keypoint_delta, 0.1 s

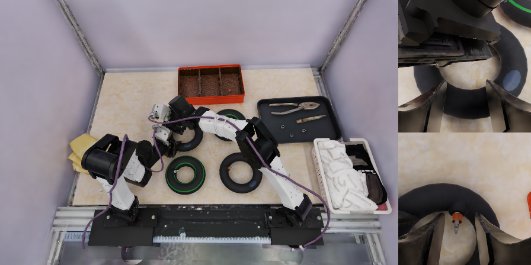R -145 926 550, -61 71 35, 24 -25 94, 38. L -142 926 481, 55 22 81, 83 1 -56, 50. Camera 979, -3 88 48, 100 4 0

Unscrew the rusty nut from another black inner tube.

R498499501495499496496494504 L496515489493520498500524492
